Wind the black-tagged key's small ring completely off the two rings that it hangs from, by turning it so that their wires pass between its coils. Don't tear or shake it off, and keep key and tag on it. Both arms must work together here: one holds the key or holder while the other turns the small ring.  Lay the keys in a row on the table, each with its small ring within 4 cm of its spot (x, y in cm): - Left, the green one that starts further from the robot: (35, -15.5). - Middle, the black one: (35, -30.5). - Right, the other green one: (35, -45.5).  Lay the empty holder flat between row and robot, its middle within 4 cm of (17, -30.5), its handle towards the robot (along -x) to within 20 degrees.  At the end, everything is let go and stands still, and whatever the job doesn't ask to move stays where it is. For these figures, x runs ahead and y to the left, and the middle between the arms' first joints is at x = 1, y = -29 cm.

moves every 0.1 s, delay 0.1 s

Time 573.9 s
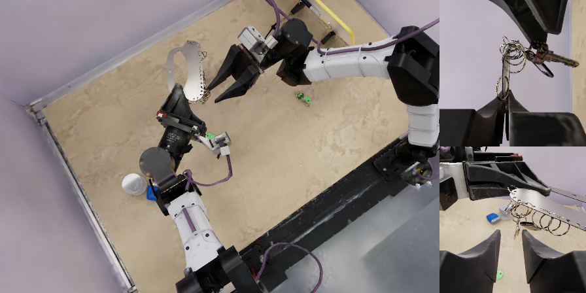C576 R497646320421486441441494580029 L482640322537495593506600503002

R502479502501505495500
R502480502501505494500
R502481502501505494500
R502482501501505494500
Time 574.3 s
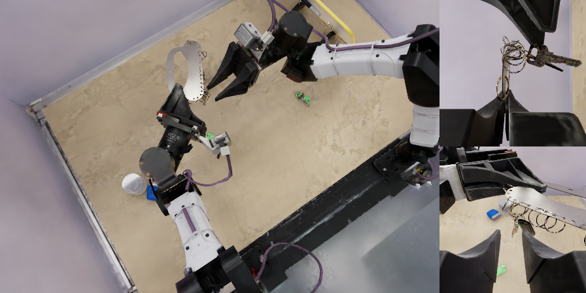C576 R497645321418492444444499583029 L482640322537495593506600503002

R501480501501504494500
R501479500502503497500
R500477499
R500474498503501504500
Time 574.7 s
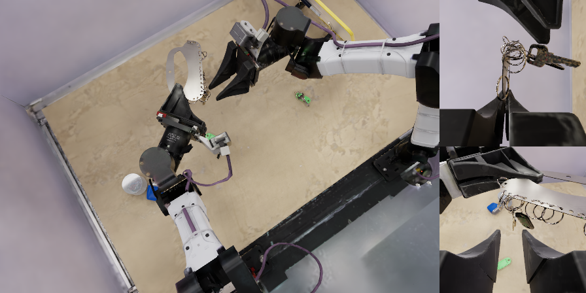C576 R498647322415500448448507585029 L482640322537495593506600503002

R499472497503500506500
R500470497504499507500
R500470496504499507500
R500471496504499506500
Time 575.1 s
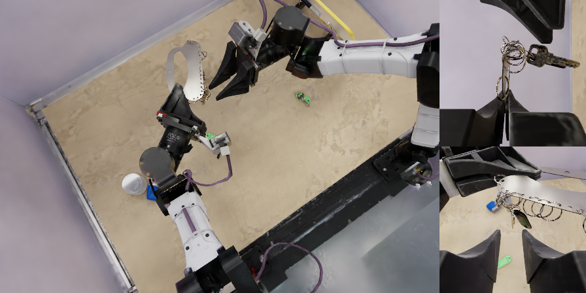C576 R498647323414501449449507586029 L482640322537495593506600503002

R500477496503499505500
R500489497502499503500
R500502498
R499509500
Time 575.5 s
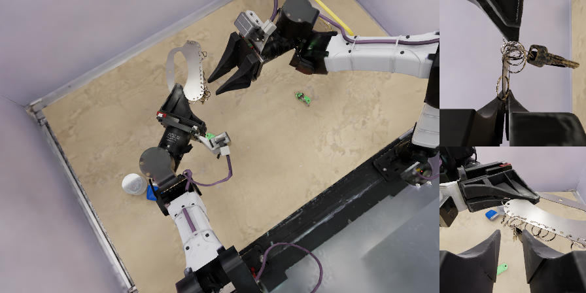C576 R498638322415497448448501585029 L482640322537495593506600503002

R499509500
R499509500
R499509500
R499509500
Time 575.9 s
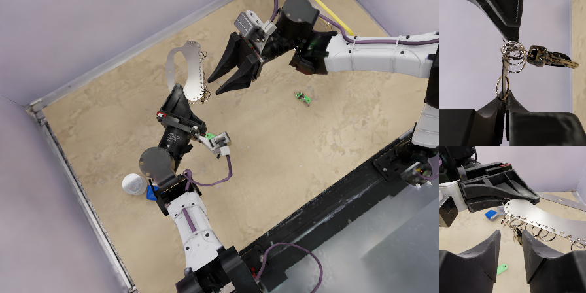C576 R498638322415497448448500585029 L482640322537495593506600503002

R499509500
R499508500
R499508500
R500508500
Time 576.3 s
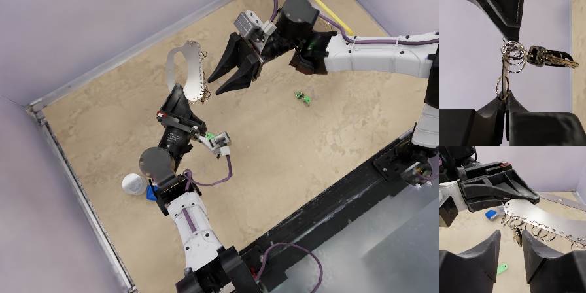C576 R498638322415497448448501585029 L482640322537495593506600503002

R500506500
R500504499
R501502499
hold
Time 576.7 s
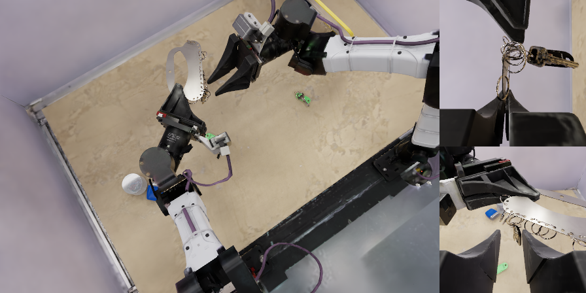C576 R497639322415498448448501585029 L482640322537495593506600503002

hold
hold
hold
hold
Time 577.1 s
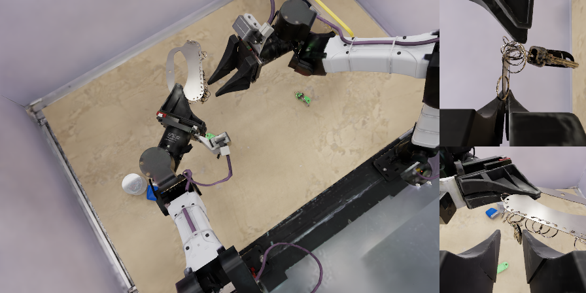C576 R498640322415498448448502585029 L482640322537495593506600503002

hold
R499503500500501500500
R497507500500502499500
R496511501500503499500
R494514502501504498500
R493516504501505498500
